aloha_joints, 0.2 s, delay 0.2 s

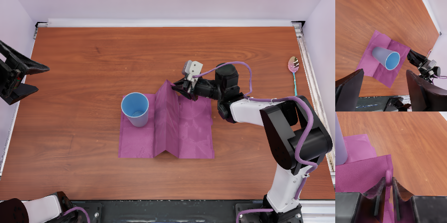R joints 21 115 54 42 -46 -22, 413 -23 90, 36 91 -22, 93 -34 12, 9. L joints 22 81 94 -69 30 -30, 317 328 312, 64 -27 -72, 45 -62 64, 64. Camera 1 2 851, 38 0 -92, 0 -100 0
[0.391, 1.406, 1.642, -1.204, 0.530, -0.525, 0.73, 0.367, 2.005, 0.951, 0.729, -0.798, -0.379, 0.10]

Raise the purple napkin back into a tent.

[0.391, 1.406, 1.642, -1.204, 0.530, -0.525, 0.73, 0.363, 1.971, 0.966, 0.625, -0.785, -0.430, 0.00]
